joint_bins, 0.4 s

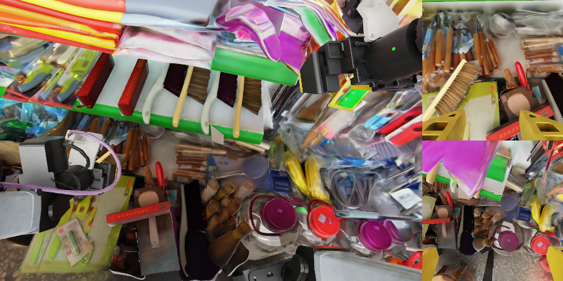R joints -13 76 98 -84 -7 -10, 270 -275 311, 48 1 -88, -2 -100 -3, 93. L joints -4 96 26 22 12 13, 342 171 -1, 64 -25 -72, -37 -93 0, 43. Camera 49 16 537, 51 -23 -83, -22 -97 13

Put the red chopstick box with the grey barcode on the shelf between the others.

128 128 128 128 128 128 255 157 165 132 127 168 194 121
